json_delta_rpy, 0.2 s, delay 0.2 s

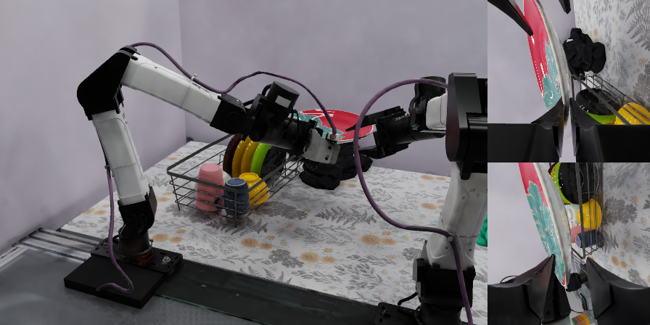R 319 -99 236, 53 75 -40, -19 -35 -92, 46. L 279 6 234, 81 -46 -37, -35 13 -93, 6. Camera -684 -224 579, 86 35 -38, 37 -93 0

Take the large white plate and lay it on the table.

{"right": {"grip": 0.50}, "left": {"grip": 0.00}}
